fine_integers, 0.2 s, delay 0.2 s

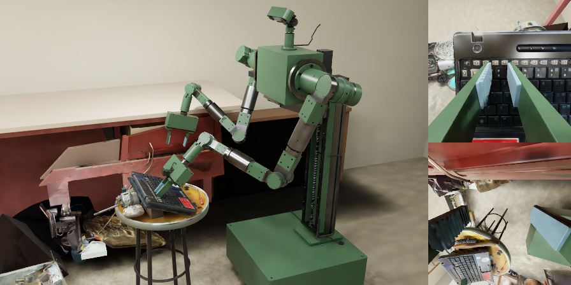R 394 -398 128, 28 1 -96, -96 -3 -28, 86. L 594 76 104, 70 2 -71, 6 -100 2, 22. Camera 938 1681 909, -32 -88 -34, -94 34 0
39368,-39778,12767,-21048,20343,-2902,8600,59427,7648,10420,-29042,-920,-11879,2237

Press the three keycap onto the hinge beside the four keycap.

39364,-39768,12761,-21062,20327,-2902,8600,58055,7435,12022,-29044,-926,-11905,3018
